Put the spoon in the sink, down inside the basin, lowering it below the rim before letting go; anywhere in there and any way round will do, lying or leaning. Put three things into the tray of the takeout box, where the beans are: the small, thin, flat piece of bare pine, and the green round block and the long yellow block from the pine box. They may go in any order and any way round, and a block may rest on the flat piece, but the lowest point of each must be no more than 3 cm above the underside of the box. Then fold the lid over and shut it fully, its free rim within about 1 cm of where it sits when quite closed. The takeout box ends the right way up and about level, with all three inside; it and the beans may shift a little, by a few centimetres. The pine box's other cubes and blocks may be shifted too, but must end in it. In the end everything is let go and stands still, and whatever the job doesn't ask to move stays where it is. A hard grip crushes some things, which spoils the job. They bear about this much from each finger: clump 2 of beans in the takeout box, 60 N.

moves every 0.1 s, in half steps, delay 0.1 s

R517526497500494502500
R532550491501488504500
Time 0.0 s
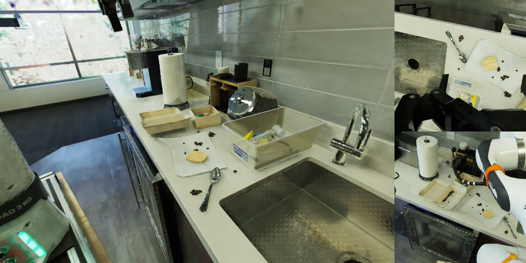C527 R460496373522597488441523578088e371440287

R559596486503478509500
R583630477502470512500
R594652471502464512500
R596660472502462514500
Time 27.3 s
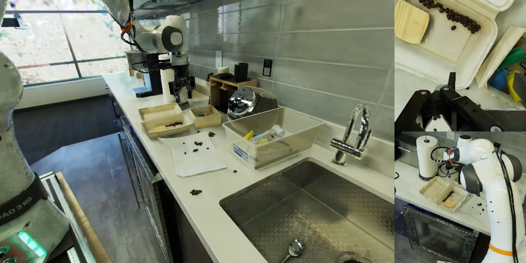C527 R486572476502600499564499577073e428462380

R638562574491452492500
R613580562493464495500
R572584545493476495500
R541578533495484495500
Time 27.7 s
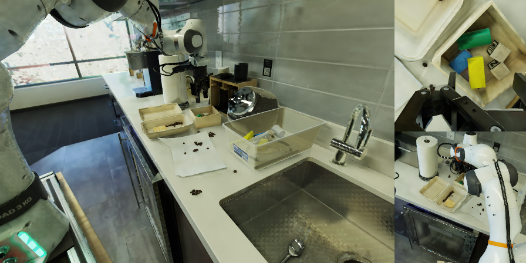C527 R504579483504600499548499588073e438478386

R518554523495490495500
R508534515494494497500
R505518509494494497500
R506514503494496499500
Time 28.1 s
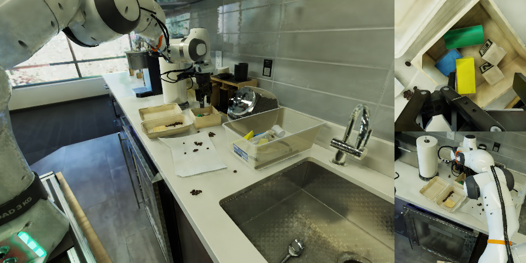C527 R505584486505600499546499589073e441487388

R506514499494496499500
R507518497494496499500
R506518499
R504514503
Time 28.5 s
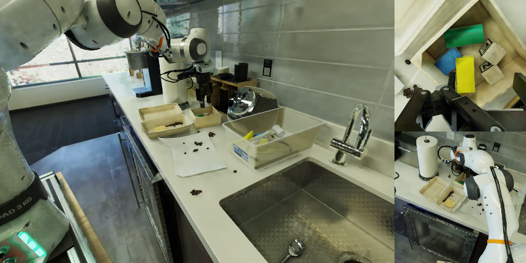C527 R506585485505600497545501589073e441490388

R501506504
hold
R498494502
R498494500
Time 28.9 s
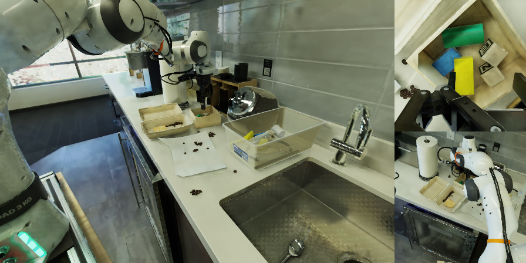C527 R506586486506600496544501590073e442492388

R498496498
R499498496
R499500496
R499500496
R497500495
R497500495
R496508485502500502486
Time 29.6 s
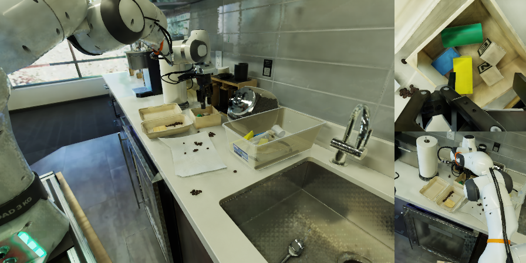C527 R507586486506600496544501590073e442492388

R494516473503498505486
R493526468503498505479
R491530472506498503489
R490530478506500503489
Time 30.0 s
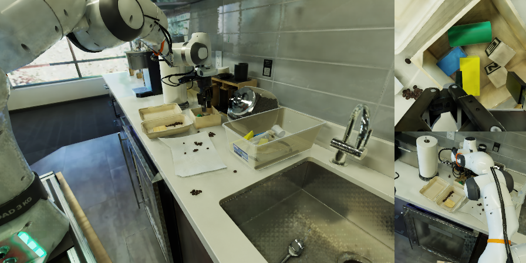C527 R507589483505600496543502590054e442490388

R487528484
R490526488
R491526490
R495524493
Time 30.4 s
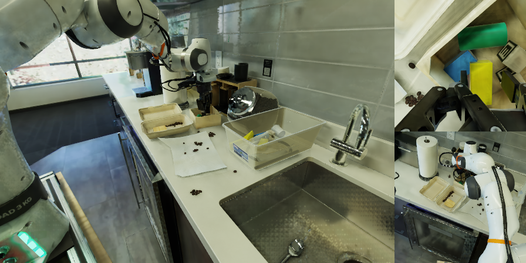C527 R505595480503600496543503590048e442489387

R497524495
R498514500
R500506502
R501502504506500499460
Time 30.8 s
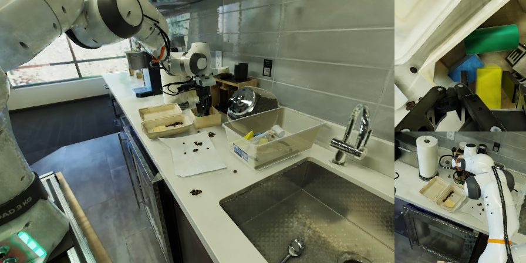C527 R504598479503600495543503590048e442489387

R501498506506500499460
R501498506506500499460
R501498504504500499466
R500498502504500501472
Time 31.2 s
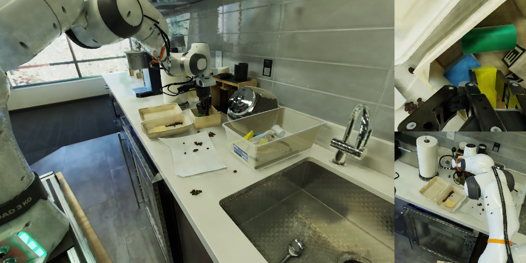C527 R505598479504600497543502590028e442488387

R498498502502500500472
R498498500502500500472
hold
hold
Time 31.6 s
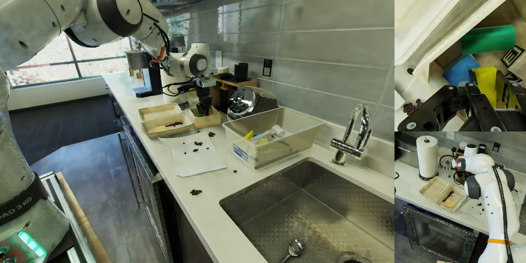C527 R505598479503600498543500590028e441488387

hold
hold
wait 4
R505466507
R506430515
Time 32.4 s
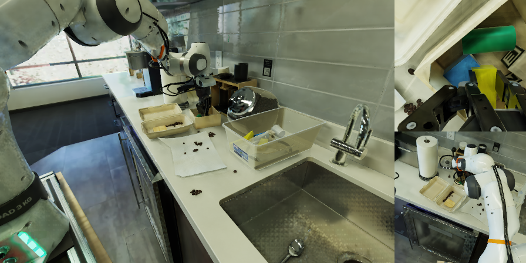C527 R504597479504600498543500590028e441486387

R483388515500488502490
R458360509499474506490
R409384485498460510490
R367420457496452512490
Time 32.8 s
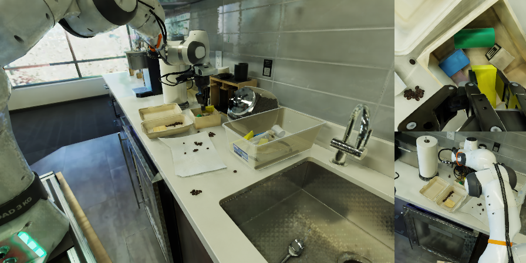C527 R503583483504600501536498593028e439480385

R337464432494452513490
R325490420494452509490
R326502414497454508490
R330504413499454506490
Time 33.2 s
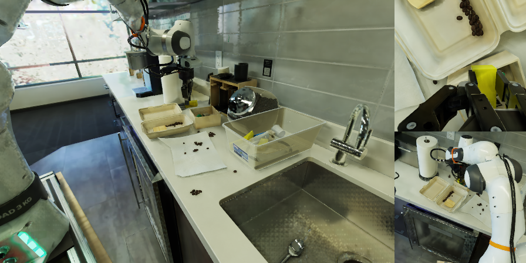C527 R480577478496600500513501599028e432464380

R338506416501454506490
R347506420501452504490
R375520434502460502490
R403532447502468500490
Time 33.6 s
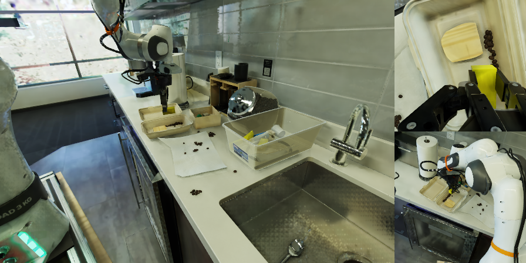C527 R451581465490600498488501599028e425452373

R446534469502480498490
R480532488502486498490
R502516502503492496490
R510504514503496496490
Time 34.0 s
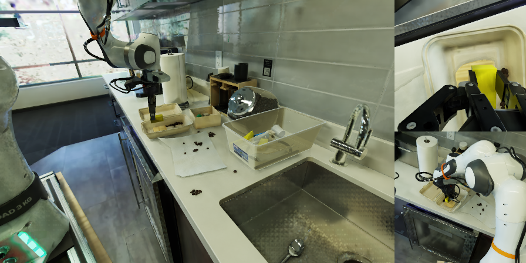C527 R442586459490599496480502598028e422449371

R513498520
R513496520
R512496522
R513496520
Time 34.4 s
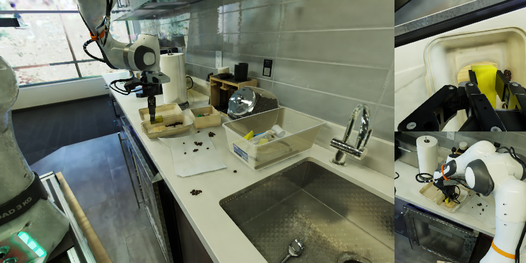C527 R442587459490599497479501598028e422449371

R511496520
R507496517
R506500515
R503504509
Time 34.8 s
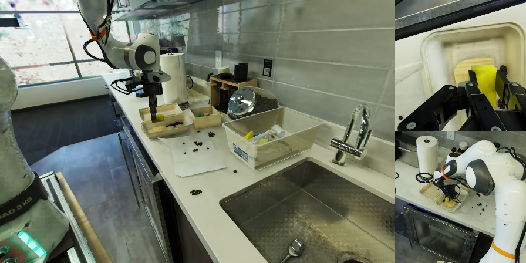C527 R444586461491600498478500598028e423449371

R499506504
R498506502
hold
hold
